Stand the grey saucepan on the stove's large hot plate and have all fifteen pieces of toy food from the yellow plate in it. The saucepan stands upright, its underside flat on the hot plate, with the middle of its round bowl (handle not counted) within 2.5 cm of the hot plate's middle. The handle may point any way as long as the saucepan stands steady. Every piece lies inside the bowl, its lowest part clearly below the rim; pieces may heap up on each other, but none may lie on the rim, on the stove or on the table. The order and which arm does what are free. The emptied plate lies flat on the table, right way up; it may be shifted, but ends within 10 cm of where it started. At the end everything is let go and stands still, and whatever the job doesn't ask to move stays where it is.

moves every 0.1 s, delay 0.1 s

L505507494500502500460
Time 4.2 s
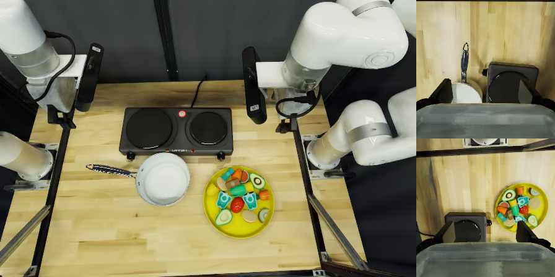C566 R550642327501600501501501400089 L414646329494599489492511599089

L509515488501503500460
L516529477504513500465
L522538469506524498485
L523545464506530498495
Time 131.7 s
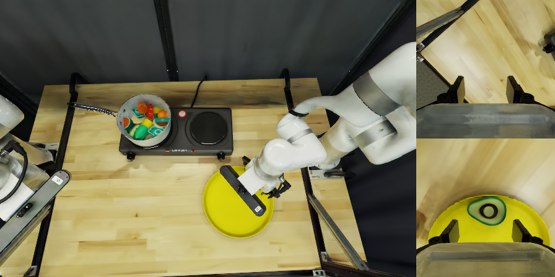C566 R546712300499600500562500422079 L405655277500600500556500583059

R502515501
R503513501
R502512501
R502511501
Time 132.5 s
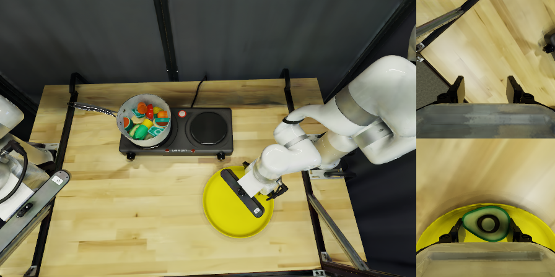C566 R547720300500600500562500422062 L405655277500600500556500583059

R501501501500500499460
R501501501500500499460
hold
hold
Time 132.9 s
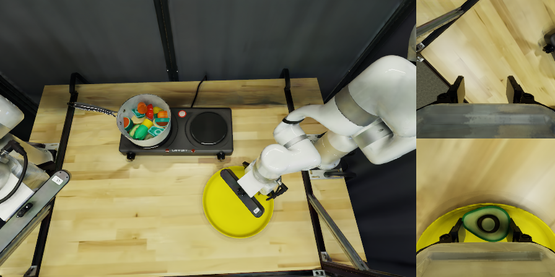C566 R547720300500600500563500422062 L405655277500600500556500583059

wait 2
R501493500
R501484500
R493473501
R488467503
R470464510499506502490
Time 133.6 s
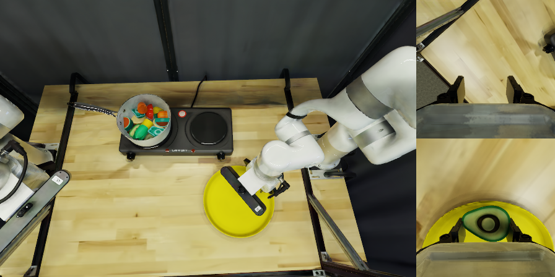C566 R547713301502600501563499422061 L405655277500600500556500583059

R455464517499511502490
R447467521500520502490
R445472523500528501490
R445474524500529500490
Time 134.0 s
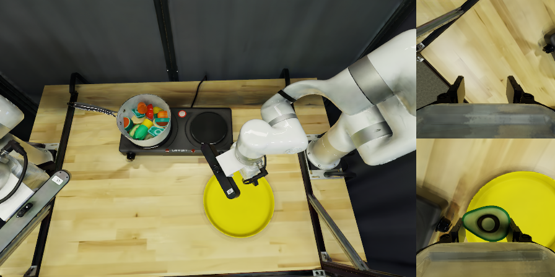C566 R529699309500600500541500409061 L405655277500600500556500583059

R445475524500529500490
R444475524500528501490
R444475525500529501490
R444476525500529501490
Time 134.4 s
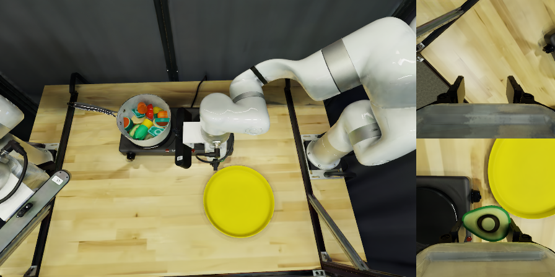C566 R507688319501600500496500400061 L405655277500600500556500583059

R444476525500528501490
R443478526499528500490
R442480526499528501490
R442487526500519501490
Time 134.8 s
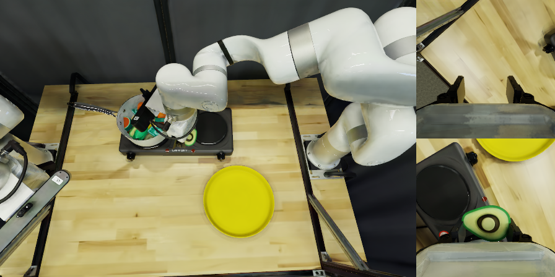C566 R483678330500600500452500412061 L405655277500600500556500583059

R443491525500509500490
R453506521500504500490
R462519516
R480524509
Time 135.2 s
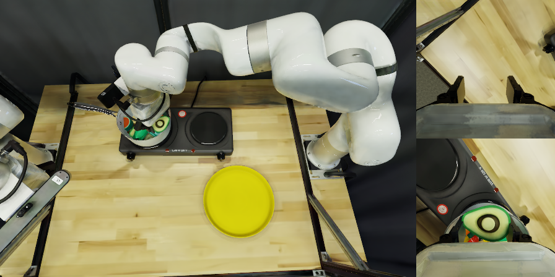C566 R462677340500600500440500420061 L405655277500600500556500583059

R491522504
R498517501
R500513500
R500507500500500500514
